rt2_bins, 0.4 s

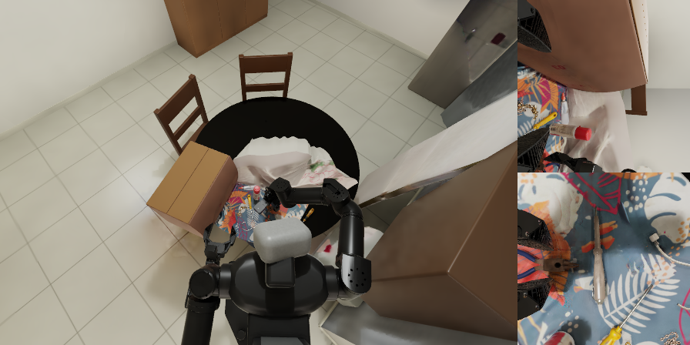R 423 -10 17, 0 0 -100, 69 72 0, 36. L 271 242 200, 96 -11 -25, -11 -99 -1, 92. Camera -36 59 1340, 46 1 -89, 2 -100 0

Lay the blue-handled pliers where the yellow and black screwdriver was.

0 128 128 128 127 128 126 243 128 128 128 128 128 128 0
